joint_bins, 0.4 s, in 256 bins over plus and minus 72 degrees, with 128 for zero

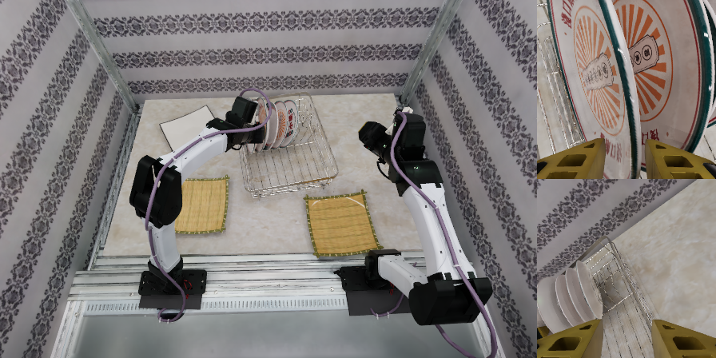R joints 0 57 59 -31 -5 37, 329 -280 293, 87 11 -49, -21 -80 -56, 28. L joints -29 109 89 -27 -5 -21, 450 48 163, 62 -27 -74, -20 -96 18, 23. Camera -196 -2 939, 51 1 -86, -2 -100 -2

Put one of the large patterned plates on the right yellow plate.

128 128 128 128 128 128 74 128 128 128 128 128 128 60
